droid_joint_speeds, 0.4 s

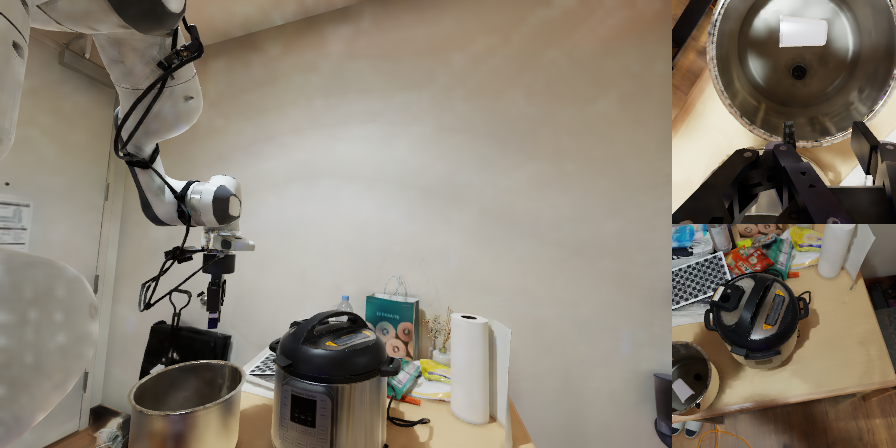R joints 22 1 2 -127 1 128 75, 483 214 291, -1 0 -100, 78 63 0, 45. Camera -31 -299 487, 92 38 8, 37 -93 4

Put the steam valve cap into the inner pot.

[-0.01, -0.01, 0.01, -0.01, 0.00, 0.00, 0.00, 0.47]
